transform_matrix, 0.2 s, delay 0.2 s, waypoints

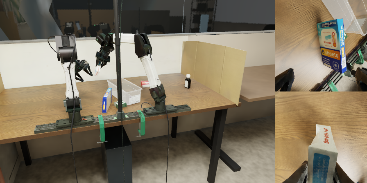R 397 65 227, 39 39 -83, -2 -90 -43, 28. L 238 161 197, -2 -60 -80, -42 -72 55, 74. Camera -1024 196 577, 89 -26 -36, -29 -96 0
right matrix: 0.921 -0.024 0.388 0.397 -0.188 -0.901 0.391 0.065 0.340 -0.433 -0.834 0.227; gripper: 0.028
left matrix: 0.909 -0.416 -0.017 0.238 -0.342 -0.725 -0.598 0.161 0.236 0.550 -0.801 0.197; gripper: 0.074

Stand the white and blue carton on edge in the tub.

right matrix: 0.911 0.082 0.404 0.432 -0.054 -0.948 0.313 0.018 0.408 -0.307 -0.860 0.233; gripper: 0.026
left matrix: 0.928 -0.363 -0.086 0.224 -0.367 -0.846 -0.387 0.138 0.068 0.390 -0.918 0.189; gripper: 0.069
